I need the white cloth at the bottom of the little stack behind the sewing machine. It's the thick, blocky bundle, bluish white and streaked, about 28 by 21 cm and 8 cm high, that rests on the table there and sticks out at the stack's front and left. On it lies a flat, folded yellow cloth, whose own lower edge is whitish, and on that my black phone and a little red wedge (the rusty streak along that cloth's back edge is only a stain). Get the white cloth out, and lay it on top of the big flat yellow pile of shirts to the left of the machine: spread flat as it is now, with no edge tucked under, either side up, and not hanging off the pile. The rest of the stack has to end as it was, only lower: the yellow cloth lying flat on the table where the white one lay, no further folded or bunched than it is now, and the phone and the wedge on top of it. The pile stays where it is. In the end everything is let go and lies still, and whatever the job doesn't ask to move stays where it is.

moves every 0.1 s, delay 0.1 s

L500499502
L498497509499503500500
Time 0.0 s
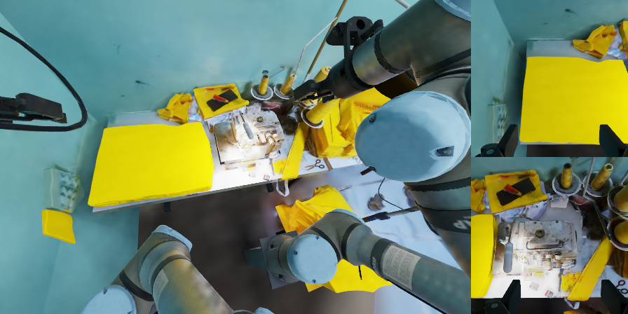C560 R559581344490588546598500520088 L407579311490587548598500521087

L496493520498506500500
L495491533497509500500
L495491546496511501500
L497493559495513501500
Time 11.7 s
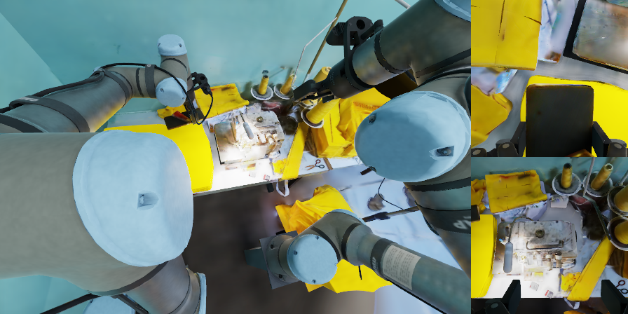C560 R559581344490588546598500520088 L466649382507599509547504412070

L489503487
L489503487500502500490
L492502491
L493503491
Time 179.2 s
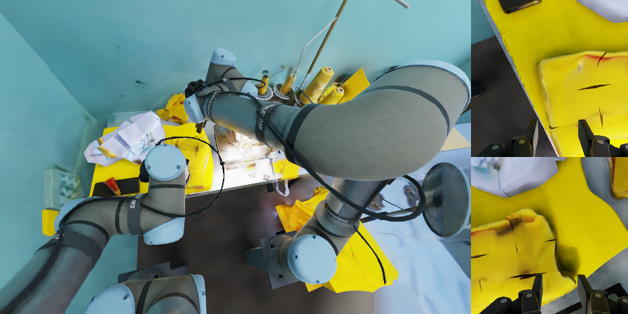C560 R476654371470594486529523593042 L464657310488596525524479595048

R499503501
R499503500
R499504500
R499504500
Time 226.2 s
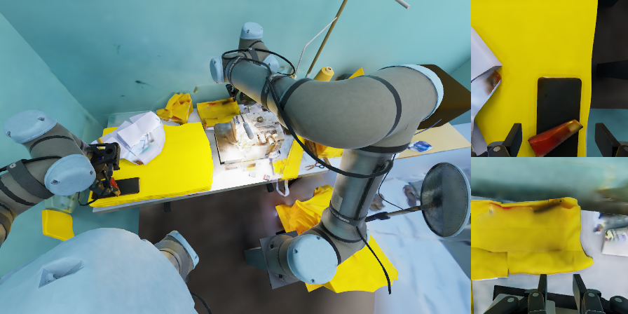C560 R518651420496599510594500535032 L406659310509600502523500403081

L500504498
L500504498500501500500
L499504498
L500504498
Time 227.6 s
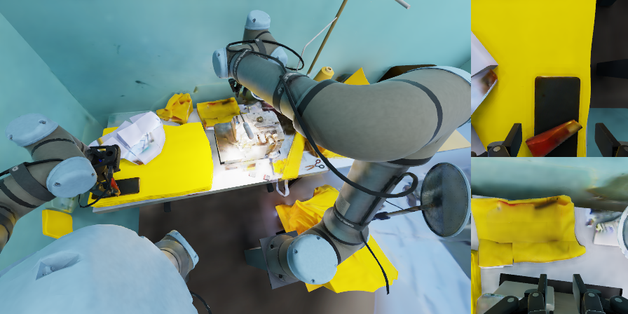C560 R522633412496599516595499533032 L406661310509600502522500402081

R526424445508503502500
R531425437509503502500
R535428431509503502500
R537436427509504502500
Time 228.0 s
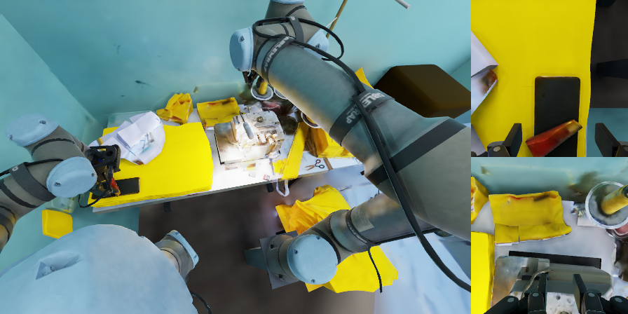C560 R533605390494596527596498529032 L406661310509600502522500402081

R539445426509504503500
R539456427509504503500
R538466431508503503500
R536475437507503502500
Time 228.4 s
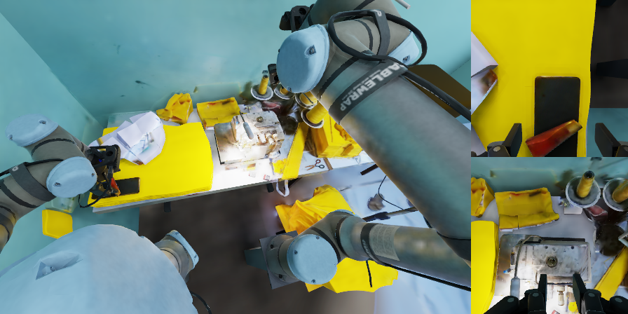C560 R547586363492592538597499524032 L406661310509600502522500402081

R532484446506503502500
R526491456505503502500
R519496467504502502500
R512499480
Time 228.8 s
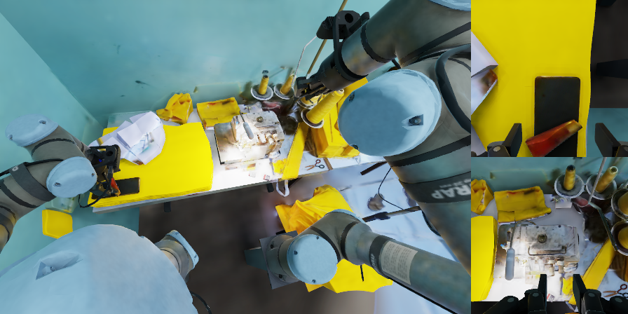C560 R558581346490589545598500521032 L406661310509600502522500402081

R505501491
R501502498
R500502500
R500502500
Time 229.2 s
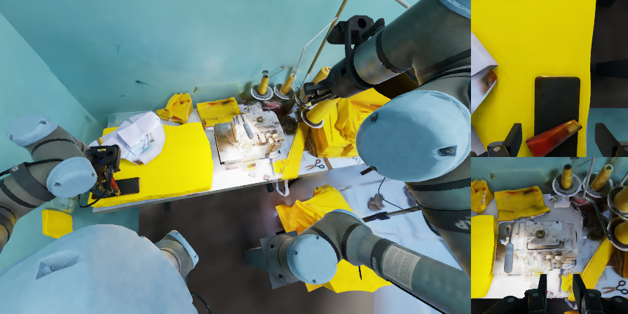C560 R559581344490588546598500520032 L406661310509600502522500402081

R500502500
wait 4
L501506500
L502512500
L502517500500501501500
L502513500
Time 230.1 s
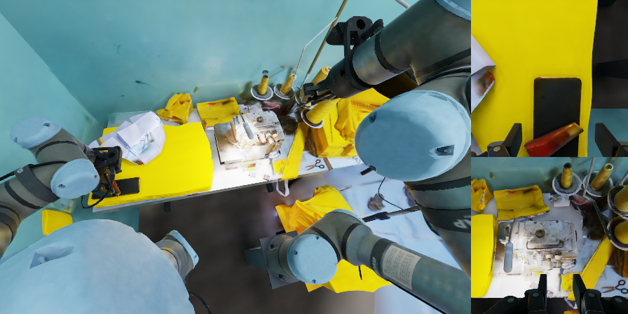C560 R559581344490588546598500520032 L406664310508600502522500402080

L502513500
L502514500
L501513500
L501511500
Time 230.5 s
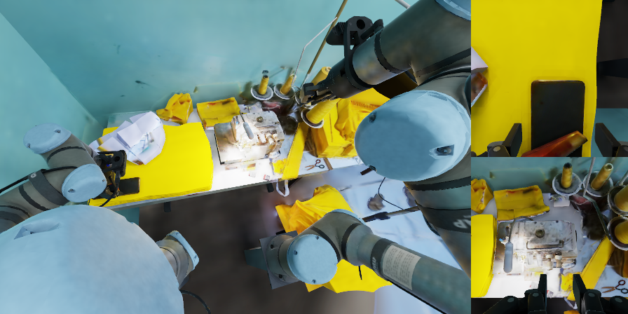C560 R559581344490588546598500520032 L407669310508600502521500402080

L501510501
L501512501
L501511501
L501507500
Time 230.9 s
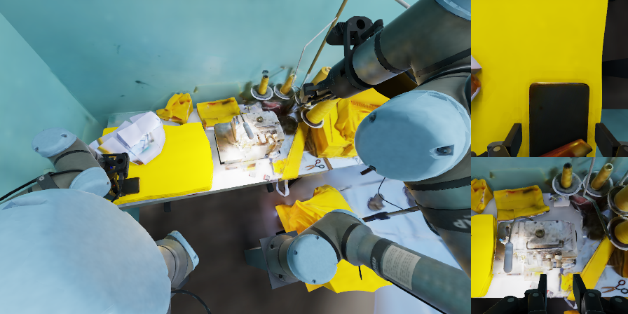C560 R559581344490588546598500520032 L407673310508600502521500402080

L501503500
L500500500500500500469
L500500500500500500469
L500500500500500500471
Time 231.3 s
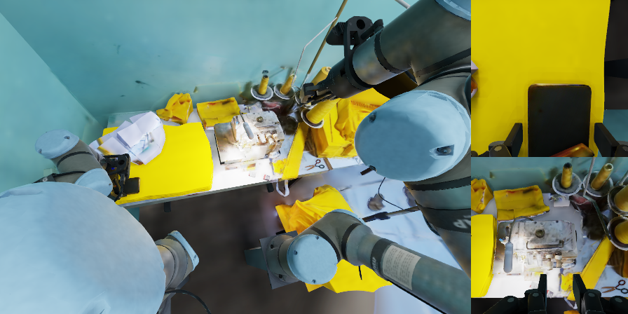C560 R559581344490588546598500520032 L407674310508600502521500402068

L500500500500500500482
L500500500500500500482
L500500500500500500482
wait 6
L500494500
L500488500
L500485500
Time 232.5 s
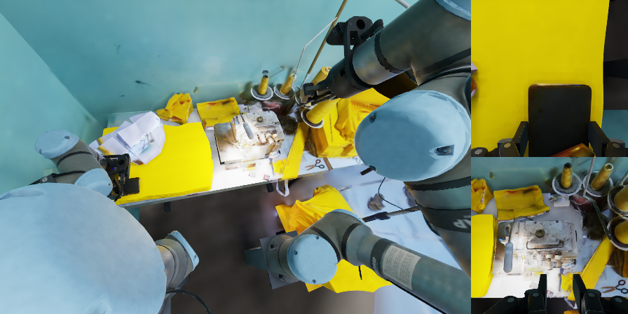C560 R559581344490588546598500520032 L408672310508600501521499402068

L500485501
L501485501
L501483502
L502482502
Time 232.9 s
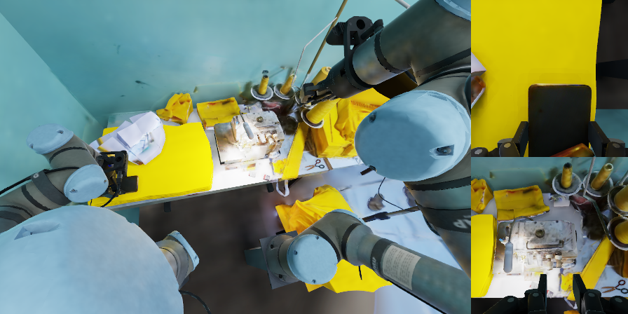C560 R559581344490588546598500520032 L408667310508600501521499402068

L501487502
L501487501
L502486501
L502482502
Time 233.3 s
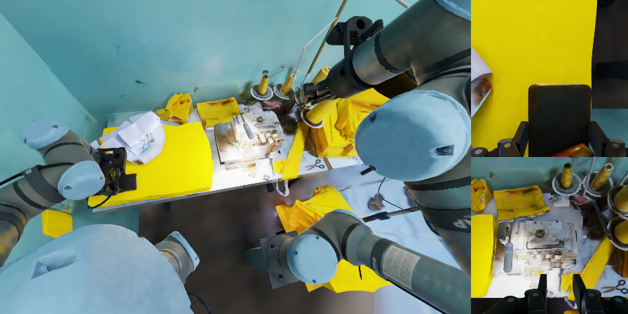C560 R559581344490588546598500520032 L409662310508600501521500402068

L503483502
L502483502
L502488501
L500494501
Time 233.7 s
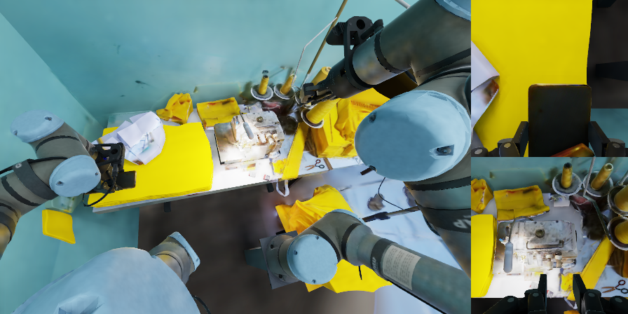C560 R559581344490588546598500520032 L410657310508600501521500402068

hold
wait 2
L504496503
L509493506
L513491508500499500490
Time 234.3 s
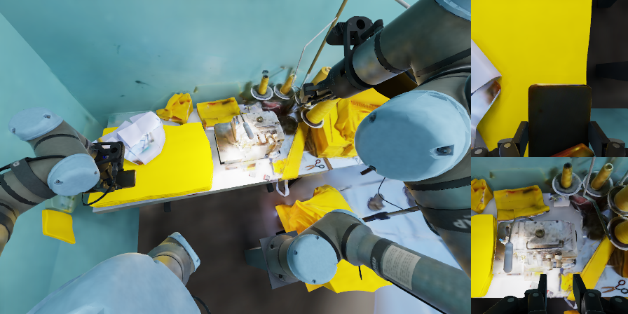C560 R559581344490588546598500520032 L411656311508600501521500402068

L512492508
L512492508500498500490
L512492508
L511493507
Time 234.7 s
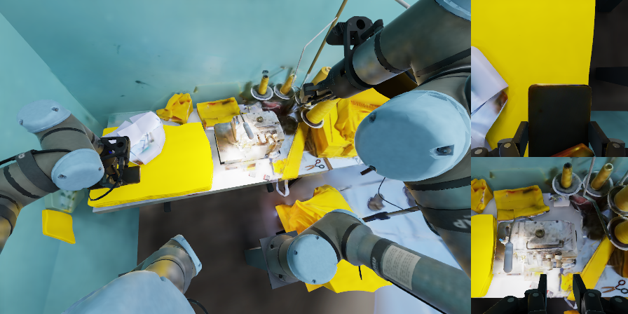C560 R559581344490588546598500520032 L416653314508600501523499403068

L510493507
L511493507501499500490
L512492508
L513493508
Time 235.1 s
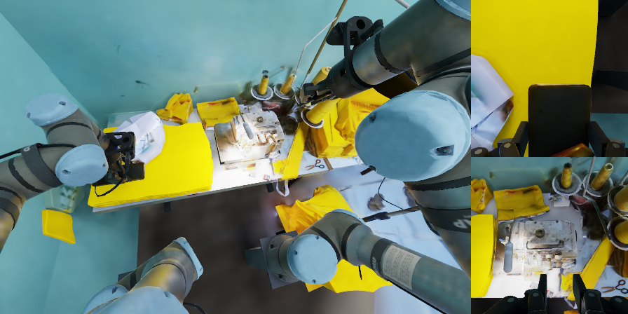C560 R559581344490588546598500520032 L420651316508600502524500403068

L512492509500499500490
L513493509
L510494507
L510495508500499500490
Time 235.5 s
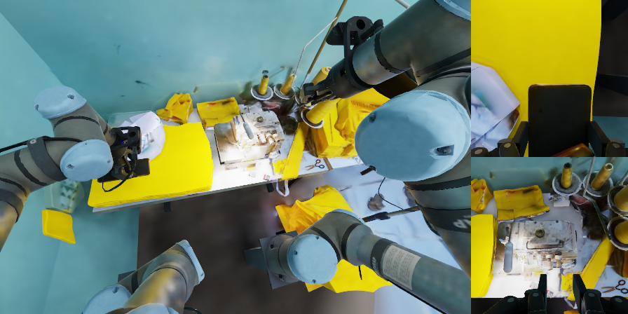C560 R559581344490588546598500520032 L424648319508600502525500403068

L510495509
L512495511500498500490
L512495511
L511495511
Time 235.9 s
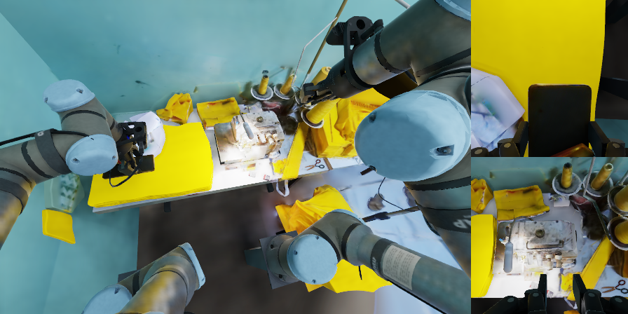C560 R559581344490588546598500520032 L428647323508600502527500404068

L511495511500499500490
L510496510
L510497511
L509497512500498500490
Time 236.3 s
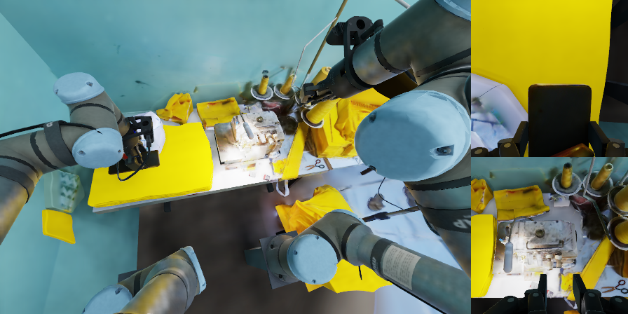C560 R559581344490588546598500520032 L432645327508600502528500404068

L510498513
L510498513
L510498513500499500490
L510497513500498500490
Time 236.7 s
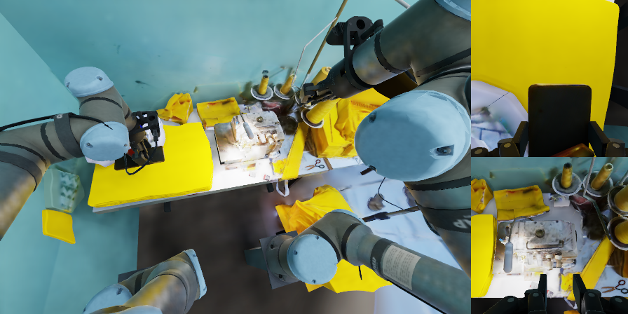C560 R559581344490588546598500520032 L436644331508600502530500404068

L508498511
L508499511
L507499512500498500490
L509499514
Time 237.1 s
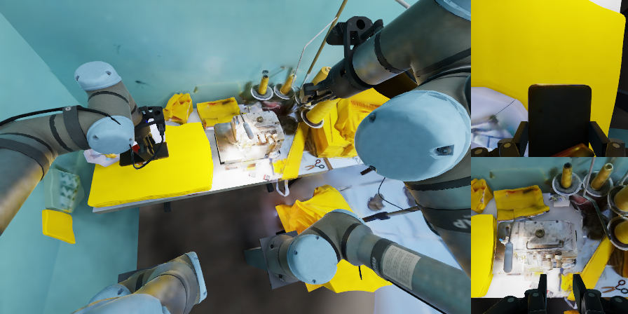C560 R559581344490588546598500520032 L439644335508600503531500405068

L508499514
L509499514500499500490
L508499514
L509499514500498500490
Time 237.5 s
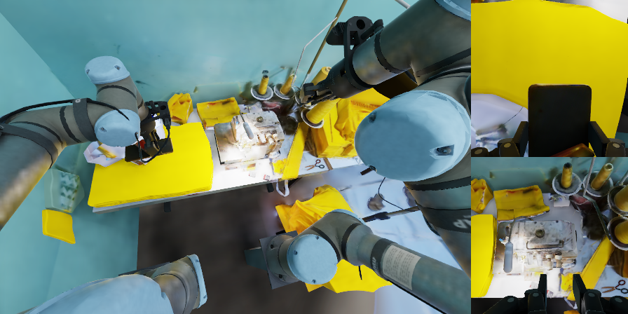C560 R559581344490588546598500520032 L442644340508600503534500406068

L506500510
L506500510
L506500512500499500490
L508499515501498500490
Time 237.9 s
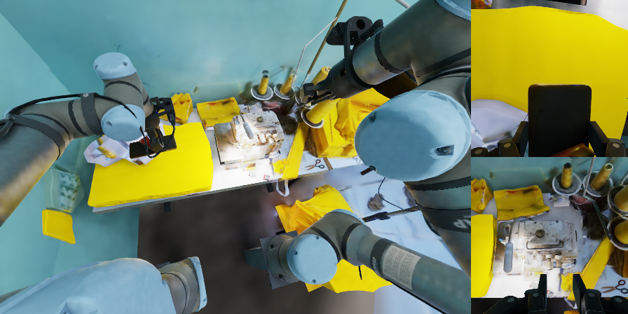C560 R559581344490588546598500520032 L445644344508600503535500406068

L509499515
L509499514500498500490
L509500514
L508500514500498500490
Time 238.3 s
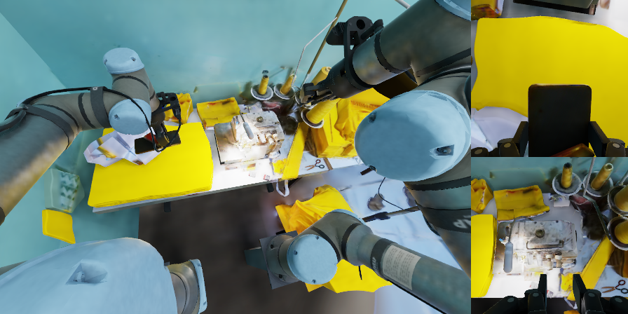C560 R559581344490588546598500520032 L448643350508600503537500407068

L506500510
L506499511
L507499511500499500490
L509500514
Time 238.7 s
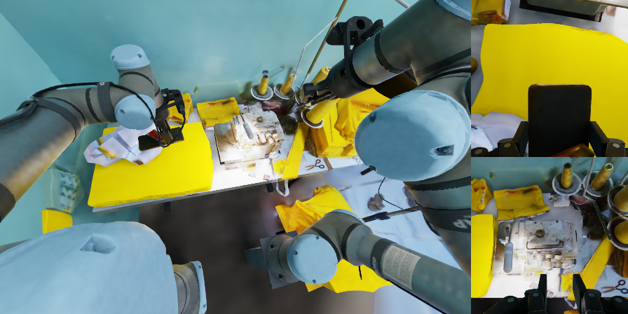C560 R559581344490588546598500520032 L450643354508600504538501408068

L509500514500498500490
L509500514
L508499514500498500490
L508500514
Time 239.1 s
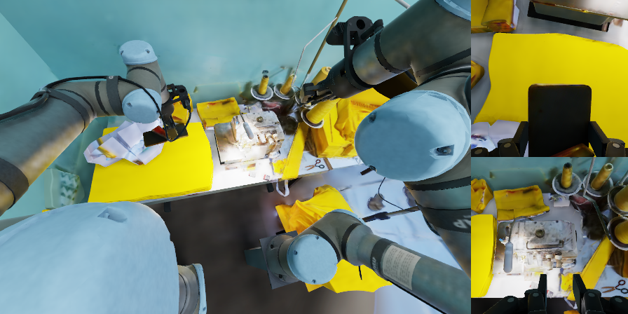C560 R559581344490588546598500520032 L453643359508600504540501408068

L506500510
L507500510500499500490
L507500511
L509500515500498500490
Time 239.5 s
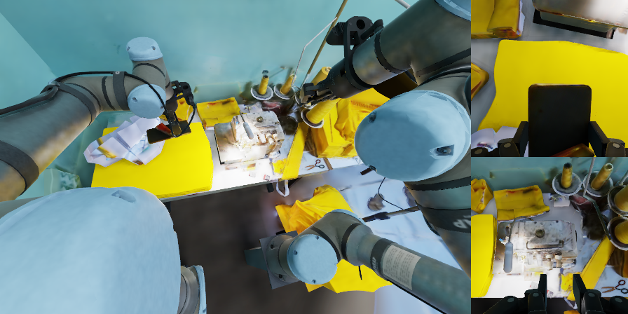C560 R559581344490588546598500520032 L456643363508600504542501409068

L508500514
L509500514500498500490
L508500514
L509500514500498500490
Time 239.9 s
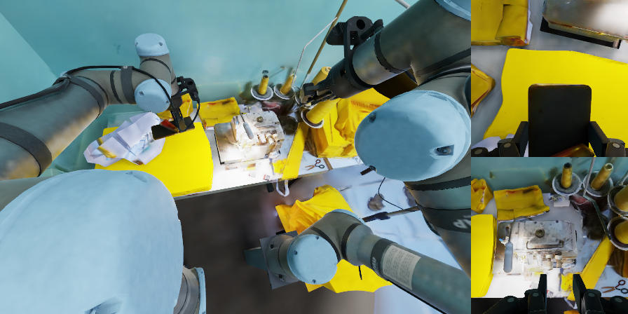C560 R559581344490588546598500520032 L459643368508600504544501410068

L506500510
L507500510
L507500511500499500490
L509500514500498500490
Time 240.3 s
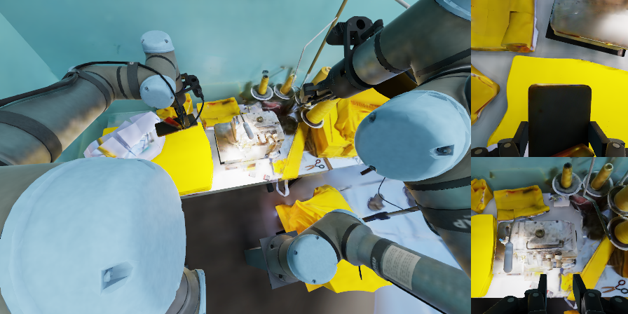C560 R559581344490588546598500520032 L462643372508600505545501411068

L508500514
L508500514500498500490
L508500514
L509500514500498500490
